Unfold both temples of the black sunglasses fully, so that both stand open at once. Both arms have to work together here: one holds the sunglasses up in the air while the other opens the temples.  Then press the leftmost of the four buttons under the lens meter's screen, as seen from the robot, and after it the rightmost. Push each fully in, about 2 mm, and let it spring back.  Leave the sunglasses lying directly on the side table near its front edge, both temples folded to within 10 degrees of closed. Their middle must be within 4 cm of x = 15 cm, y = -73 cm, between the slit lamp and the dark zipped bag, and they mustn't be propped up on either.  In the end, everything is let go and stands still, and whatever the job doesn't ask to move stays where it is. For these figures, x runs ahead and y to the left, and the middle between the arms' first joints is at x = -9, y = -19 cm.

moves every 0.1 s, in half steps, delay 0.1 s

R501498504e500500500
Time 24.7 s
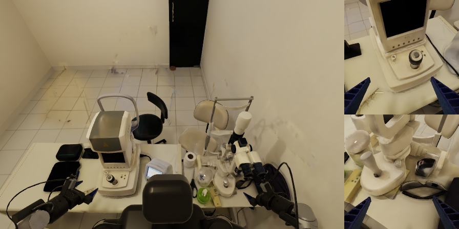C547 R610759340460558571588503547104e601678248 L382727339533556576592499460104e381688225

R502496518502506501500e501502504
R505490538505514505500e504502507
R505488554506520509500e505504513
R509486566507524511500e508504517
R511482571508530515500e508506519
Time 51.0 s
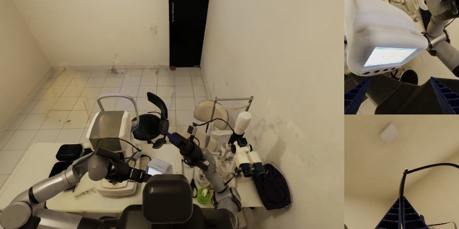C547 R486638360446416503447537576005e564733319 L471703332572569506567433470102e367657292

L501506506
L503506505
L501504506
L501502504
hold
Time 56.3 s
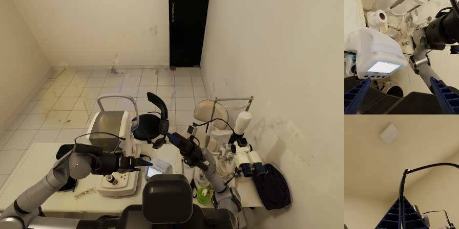C547 R486638360446416503447537576005e564733319 L462680345575560527565425489102e366658286

L478428579502488501500
L482430582500490502500
L492430580500492502500
L496430581502494500500
L506432579
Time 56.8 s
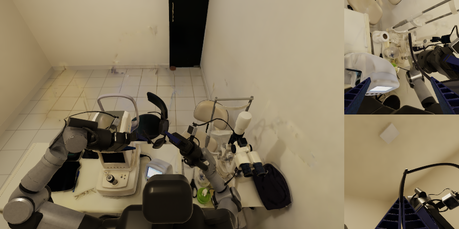C547 R486638360446416503447537576005e564733319 L458665364571562533567426493102e373651298

L510434578499496496500
L519436572499498494500
L522438569500500490500
L529442563499502486500
L532446558498504482500
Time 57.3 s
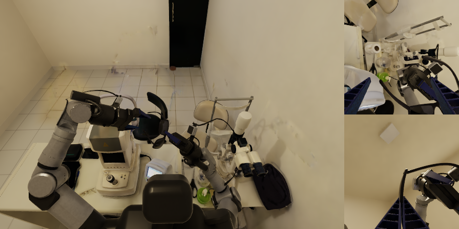C547 R486638360446416503447537576005e564733319 L463647385575557533562422494102e388644314

L527478537499502488500
L519508518
L518518508
L518518506
L509522496
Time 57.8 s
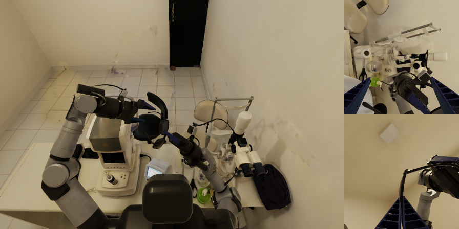C547 R486638360446416503447537576005e564733319 L469646390579553532557418493102e393644319

L501528487
L492526485498498500500
L494528483
L496524482498500499500
L496524482496498499500
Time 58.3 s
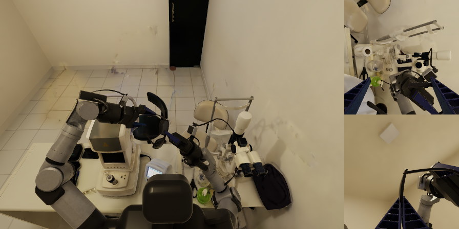C547 R486638360446416503447537576005e564733319 L469652387579553532557418494102e388646316

L497522480493496497500
L499522478493496497500
L498522476493496497500
L499520478493496497500
L505512476491494496500
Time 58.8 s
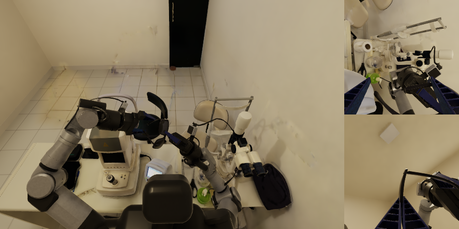C547 R486638360446416503447537576005e564733319 L469657381579552532555416501102e382648311

L511508475486492495500
L512502473486492493500
L512502473488492493500
L508500480493496496500
L508500480491496496500
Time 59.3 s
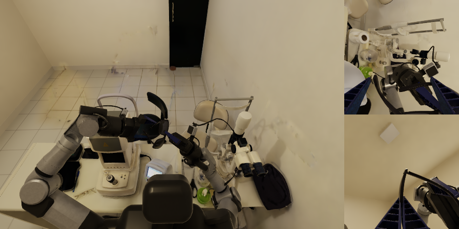C547 R486638360446416503447537576005e564733319 L471659376580551532550414514102e379648307

L509500477488492493500
L512500473488492493500
L514502470486492493500
L508500482491494496500
L506504482493494497500
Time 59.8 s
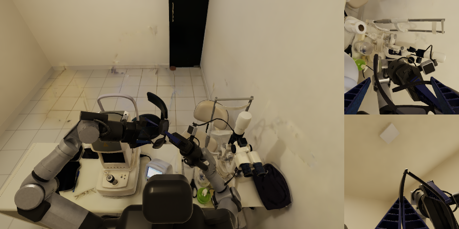C547 R486638360446416503447537576005e564733319 L474659370580550532543414527102e376649304

L507504478488492495500
L510506471486492493500
L510506471486492493500
L506504482493496496500
L507482511495496497500
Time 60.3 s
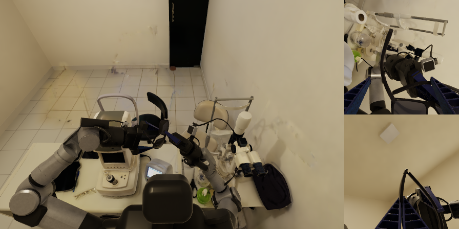C547 R486638360446416503447537576005e564733319 L476660364581549532536415539102e376648302

L509460531491494496500
L515450536490492494500
L513448536490492494500
L519448526493496497500
L523446519
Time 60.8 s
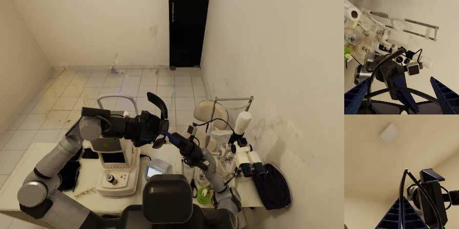C547 R486638360446416503447537576005e564733319 L479650372581549533531417547102e381645307

L527446510
L528448506
L522462497
L518476490
L510486491
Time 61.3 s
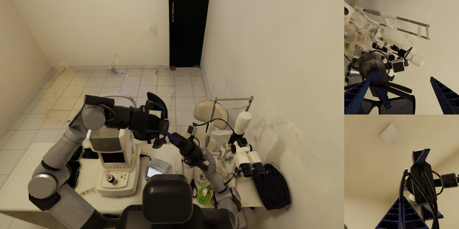C547 R486638360446416503447537576005e564733319 L485640374581549533530418548102e390639311

L505492495
L464468488
L429442476
L412420476
L414422475
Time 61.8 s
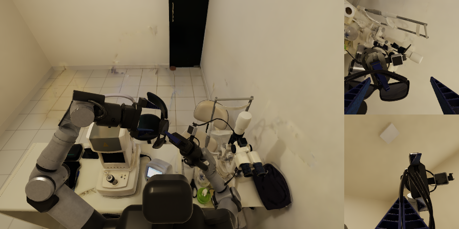C547 R486638360446416503447537576005e564733319 L473630370580550533532418548102e389638309

L451452485
L488482495
L501498496
L501498496
L501498498
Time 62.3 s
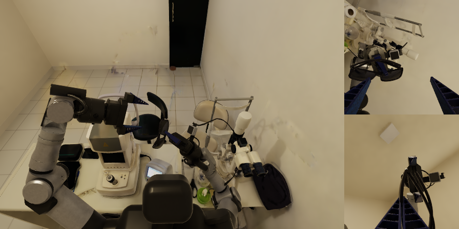C547 R486638360446416503447537576005e564733319 L467624369581549533530418548102e390637307

hold
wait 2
R503502503e500502498
R510512508496500501496e504506491
R523524517490502502496e509514477
R534538523484502502496e516520463
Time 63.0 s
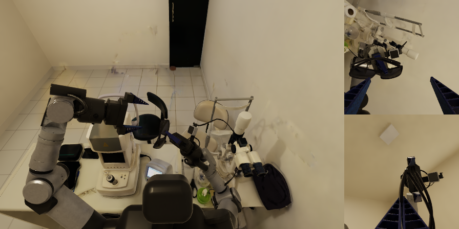C547 R488640362447416506447539575005e565735315 L467624368581549533531418548102e390637308

R545550526480500503496e522522452
R554562530477500506496e525524441
R563572532473502506496e529524430
R570582529468502505496e532522417
R577590523465502506496e531518406
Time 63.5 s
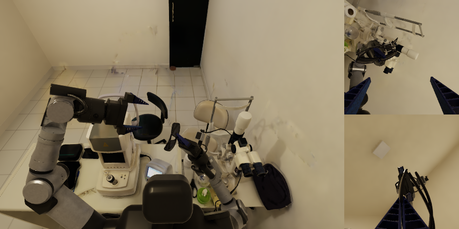C547 R503657369450417526444553564005e571740299 L467624368581549533531418547102e390637308

R582594516465502508496e531512398
R586600506463502509496e528504391
R590604499461504509496e526494383
R592604489459506510496e525482379
R591602478459506510496e521470378
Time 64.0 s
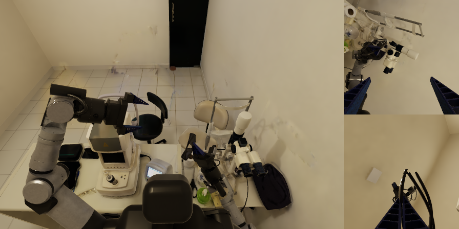C547 R523680371457426551441566546005e578741275 L467624368581549533531418547102e390637308

R589598467460506512496e517460381
R587594459460506512496e512448384
R583586452460506512496e507438391
R582580446462508513496e505428398
R574572439462508513496e501420407
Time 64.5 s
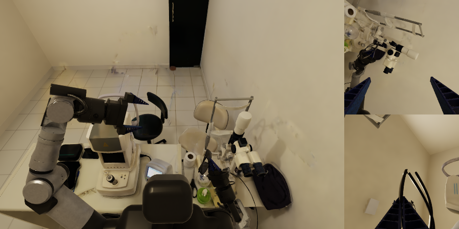C547 R546704361468445577434571524005e581728245 L467624368581549533531418547102e390637308

R569564436464508513496e497414417
R563554436466510512496e493410428
R557548437466510512496e492408438
R551538437470508511496e490410449
R545532440472508511496e489414462
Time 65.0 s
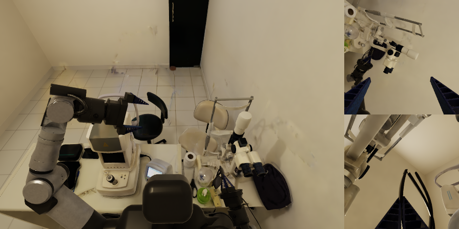C547 R563719345481469593426567507005e580706226 L467624368581549533531418547102e390637308

R539526446474508510496e489418470
R534520451478508509496e489424478
R529516458481508507496e490434486
R522512464483506506496e492444492
R516508472487504505496e492454494
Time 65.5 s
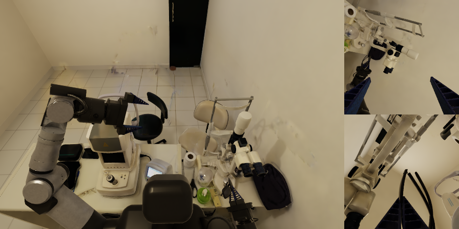C547 R573726331490490599421561498005e577687220 L467624368581549533531418547102e390637308

R512504481491504504496e495468497
R507502488495502503496e498480499
R503500495e500492500
hold
hold
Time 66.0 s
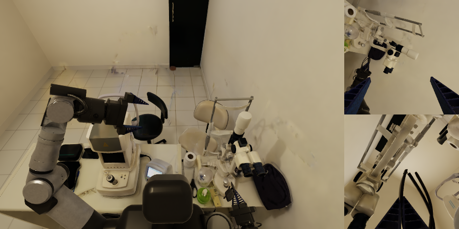C547 R574726328492494599419559497005e577681220 L467624368581549533531418547102e390637308

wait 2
R504508499496500493496e503492503
R516528496486496477496e515474511
R535556492471490455496e529450526
R556576485462482435496e541432544
R576584482456474420496e550422564
R593586486455466412496e555420584
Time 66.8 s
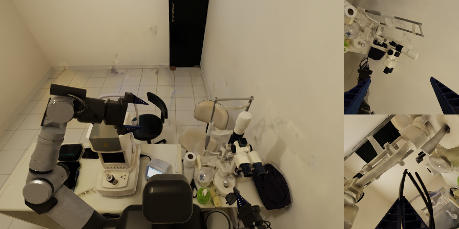C547 R585741326484526595456585469005e585669230 L467624368581549533531418547102e390637308

R604582496456458408496e555428602
R608576512462450408496e554444617
R600572532467442413496e550464626
R584570550473440422496e544488627
R563570565481442435496e539510620
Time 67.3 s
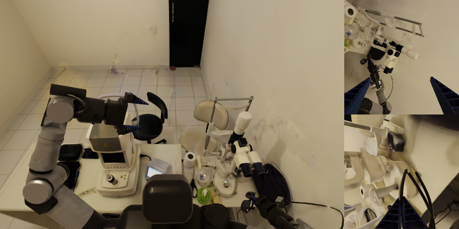C547 R611762331484569571548568445005e598657257 L467624368581549533531418547102e390637308

R541572570488448447496e531528606
R524568568494454458496e523538589
R511560557497464470496e516540568
R504548542497474478496e511534547
R502528524499486488496e506522525
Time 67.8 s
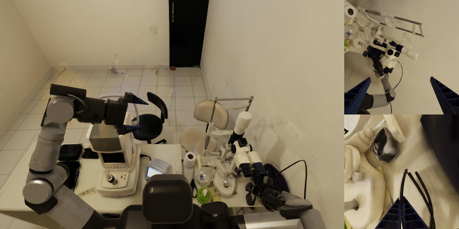C547 R616777346485578560584542466005e604663279 L467624368581549533531418547102e390637308

R502510510501496496496e502508510
R504502501
hold
hold
hold
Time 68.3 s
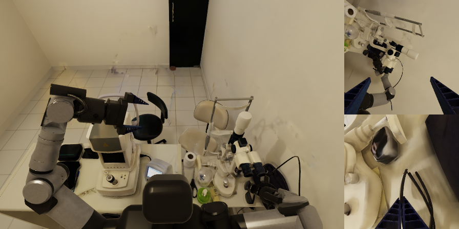C547 R616780348485579560587539470005e605666282 L467624368581549533531418547102e390637308

hold
R502504500
R500508500
R500508498
R501508496
R501508498
R500508498
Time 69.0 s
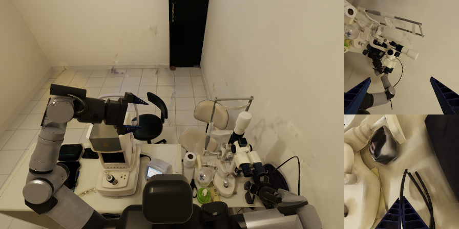C547 R616781348485579560587539470005e605666282 L467624368581549533531418547102e390637308

R501508498
R501508496
R499508496
R499508496
R500508498
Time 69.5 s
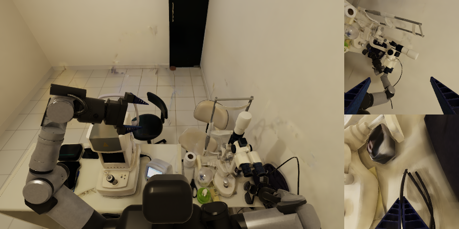C547 R616783348485579560587539470005e605667283 L467624368581549533531418547102e390637308

R501508498
R500506498
R499504496
hold
hold
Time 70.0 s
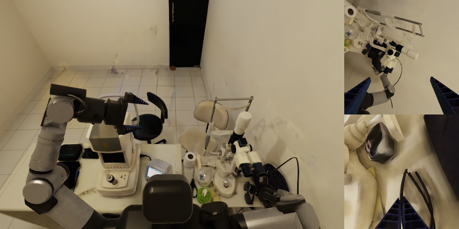C547 R616784348485579560587539470005e605668284 L467624368581549533531418547102e390637308

hold
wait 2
R500500500500500500540
R500500500500500500540
R500500500500500500537
R500500500500500500517
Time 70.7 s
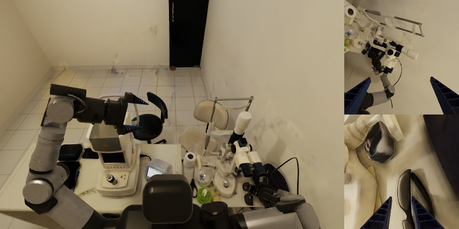C547 R616784348485579560587539469040e605668284 L467624368581549533531418547102e390637308

R500498500500500500505
hold
R502490500
R502482500
R501462498
